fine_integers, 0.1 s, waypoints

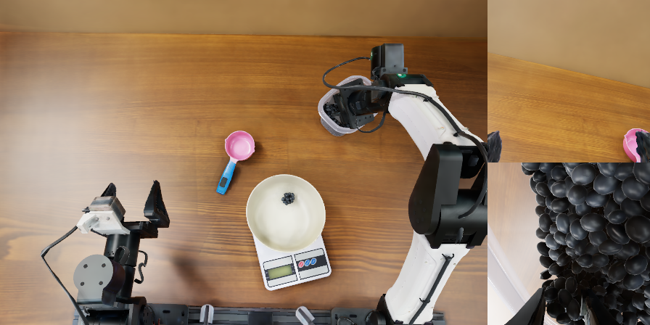R 495 -180 66, 32 38 -87, -81 -37 -46, 20. L 245 248 188, 100 -1 -10, 1 -97 23, 88. Camera 71 33 827, 34 1 -94, 2 -100 0
49480,-17988,6578,-22450,13702,-1067,2037,24521,24843,18825,21951,2474,19903,8840

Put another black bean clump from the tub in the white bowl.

50049,-17996,9820,-22136,13252,-2001,1774,24521,24842,18866,21941,2467,19917,8840
